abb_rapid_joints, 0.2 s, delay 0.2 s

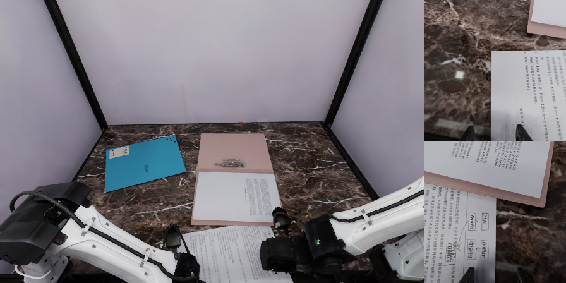R joints 90 84 36 -35 32 75, 97 -181 20, 52 7 -85, 17 -99 2, 39. L joints -100 113 68 -61 -38 -115, 55 109 28, 63 12 -76, 18 -98 -1, 37. Camera -185 2 657, 77 1 -64, 0 -100 -2
T_ROB_R: MoveAbsJ [90.0,84.1,35.7,-35.2,31.5,75.4], vmax, fine, tool0;
T_ROB_R: g_MoveTo 39.3;
T_ROB_L: MoveAbsJ [-99.8,113.2,67.9,-60.7,-38.3,-115.3], vmax, fine, tool0;
T_ROB_L: g_MoveTo 37.5;

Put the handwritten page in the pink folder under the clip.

T_ROB_R: MoveAbsJ [90.2,86.8,34.7,-30.7,31.5,75.6], vmax, fine, tool0;
T_ROB_R: g_MoveTo 39.0;
T_ROB_L: MoveAbsJ [-99.2,115.0,66.6,-56.7,-38.3,-113.8], vmax, fine, tool0;
T_ROB_L: g_MoveTo 36.5;
